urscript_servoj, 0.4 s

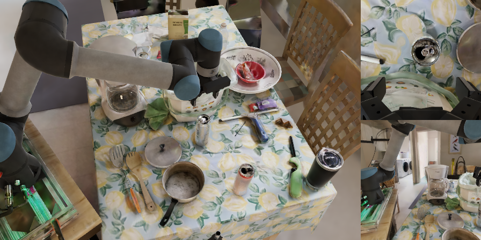R joints -211 -57 77 -110 -89 72, 670 -243 240, 0 3 -100, -97 23 0, 85. Camera 69 -816 1141, 41 48 -78, 77 -64 0
servoj([-3.6879, -0.9891, 1.3467, -1.9231, -1.5474, 1.2601])
rq_move(0)

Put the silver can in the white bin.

servoj([-3.7176, -1.0032, 1.3741, -1.9375, -1.5689, 1.2305])
